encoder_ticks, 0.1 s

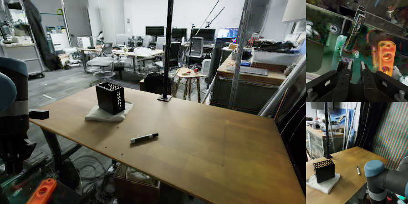R joints -177 -115 153 -109 -96 -15, 136 116 60, -32 -11 -94, 33 -95 0, 16. Camera 52 -377 425, 79 42 -44, 47 -88 1
30,735,3792,811,959,1872,16

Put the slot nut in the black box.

22,731,3802,805,957,1866,16
